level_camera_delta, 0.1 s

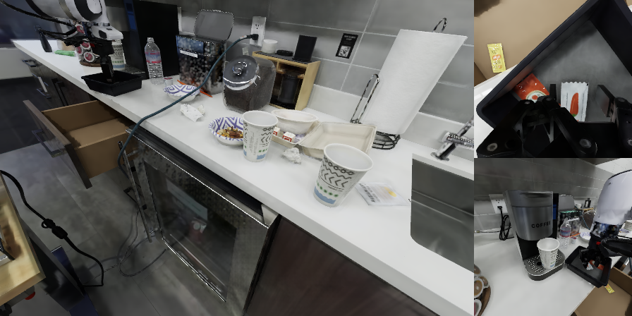R -517 284 861, -2 100 -1, -41 0 91, 54. Camera 313, 6 59 80, 100 -9 0

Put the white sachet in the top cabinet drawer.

R499516511502499498501
